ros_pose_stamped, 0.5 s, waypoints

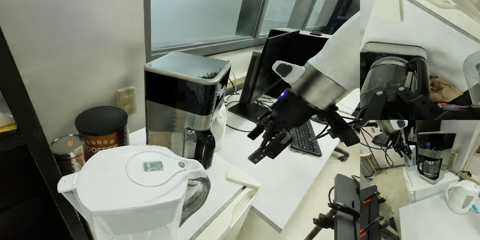R 480 128 349, 35 17 -92, -35 94 4, 87. Camera 430 525 650, 46 -70 -55, -80 -59 7
pose: {position: {x: 0.4801, y: 0.1282, z: 0.3494}, orientation: {x: -0.170, y: 0.966, z: 0.054, w: 0.190}}
gripper: {position: 0.0872}

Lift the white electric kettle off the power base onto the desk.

pose: {position: {x: 0.4887, y: 0.1093, z: 0.3573}, orientation: {x: -0.134, y: 0.973, z: 0.029, w: 0.184}}
gripper: {position: 0.0875}
